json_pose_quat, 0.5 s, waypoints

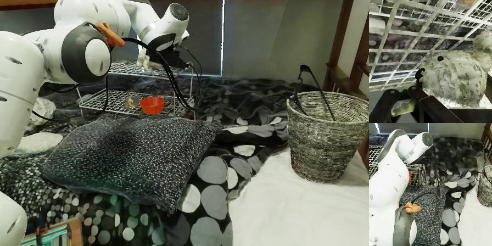R 559 696 355, -2 77 -64, -91 25 33, 75. Camera 240 -366 617, 33 82 -47, 92 -40 -5
{"arm": {"position": [0.559, 0.696, 0.355], "rotation": [0.224, -0.492, 0.759, 0.363], "gripper": 0.075}}

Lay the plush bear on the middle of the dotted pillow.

{"arm": {"position": [0.561, 0.677, 0.389], "rotation": [0.223, -0.494, 0.760, 0.359], "gripper": 0.034}}
